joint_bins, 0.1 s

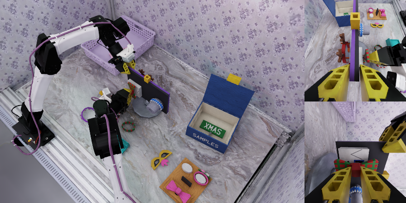R joints 60 132 63 67 54 -90, 378 70 101, 99 10 -2, 2 2 100, 17. L joints -11 126 121 -75 44 74, 432 112 178, 1 -70 -71, -100 -3 1, 18. Camera -68 -481 1057, 42 38 -82, 67 -74 -1

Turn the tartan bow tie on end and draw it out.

128 128 128 128 128 128 0 128 128 128 128 128 128 49
